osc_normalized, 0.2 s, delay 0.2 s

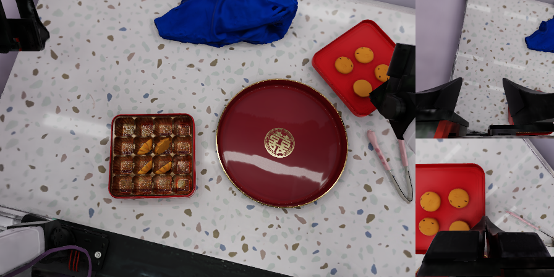R 466 -329 67, 52 -47 -71, -66 -75 1, 2. L 370 416 219, 68 15 -71, 22 -98 0, 89. Camera 145 19 735, 21 4 -98, 22 -97 1

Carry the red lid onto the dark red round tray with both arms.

[0.022, 0.056, 0.141, -0.002, -0.006, 0.017, 1.00, 0.000, 0.000, 0.000, 0.000, 0.000, 0.000, -1.00]
